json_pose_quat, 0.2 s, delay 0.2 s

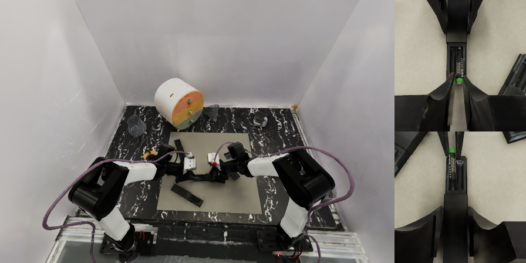R 270 -37 24, -1 87 -50, 100 1 0, 34. L 263 49 38, 2 -86 -51, -100 -2 0, 9. Camera -81 8 817, 62 2 -78, -1 -100 -3
{"right": {"position": [0.270, -0.037, 0.024], "rotation": [0.356, -0.610, -0.615, -0.351], "gripper": 0.034}, "left": {"position": [0.263, 0.049, 0.038], "rotation": [0.347, 0.620, -0.607, 0.356], "gripper": 0.009}}

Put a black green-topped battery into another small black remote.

{"right": {"position": [0.270, -0.037, 0.025], "rotation": [0.355, -0.610, -0.615, -0.352], "gripper": 0.018}, "left": {"position": [0.264, 0.040, 0.039], "rotation": [0.358, 0.609, -0.606, 0.365], "gripper": 0.000}}
